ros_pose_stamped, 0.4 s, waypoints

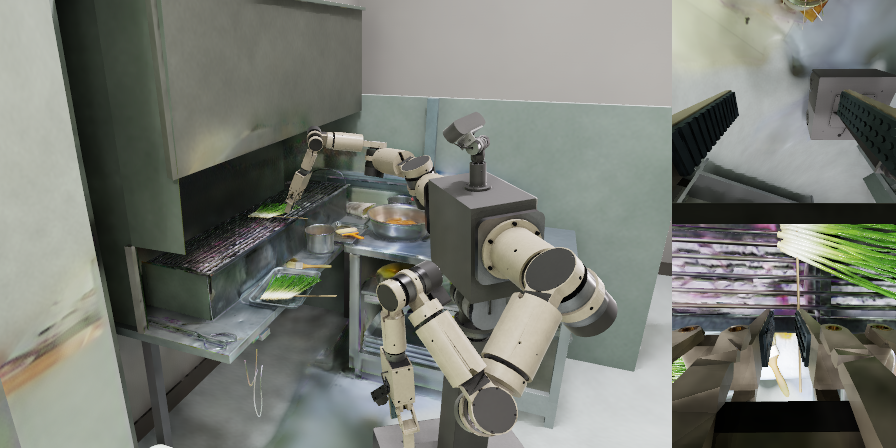R 483 -777 246, 32 -27 -91, -55 -83 5, 18. L 396 449 167, -11 0 -99, 0 -100 0, 76. Base. Head -50 45. Camera 685 1217 906, -18 -92 -34, -98 20 0
right_pose: {position: {x: 0.4833, y: -0.7769, z: 0.2460}, orientation: {x: 0.937, y: -0.276, z: 0.198, w: 0.086}}
right_gripper: {position: 0.0182}
left_pose: {position: {x: 0.3962, y: 0.4486, z: 0.1667}, orientation: {x: -0.998, y: 0.000, z: 0.056, w: 0.002}}
left_gripper: {position: 0.0756}
base: {forward: 0.0000, left: 0.0000, turn_left: 0.000}
head: {pan: -0.871, tilt: 0.784}

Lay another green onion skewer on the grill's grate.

right_pose: {position: {x: 0.4775, y: -0.7562, z: 0.2628}, orientation: {x: 0.937, y: -0.275, z: 0.200, w: 0.086}}
right_gripper: {position: 0.0186}
left_pose: {position: {x: 0.3962, y: 0.4487, z: 0.1668}, orientation: {x: -0.998, y: 0.000, z: 0.056, w: 0.002}}
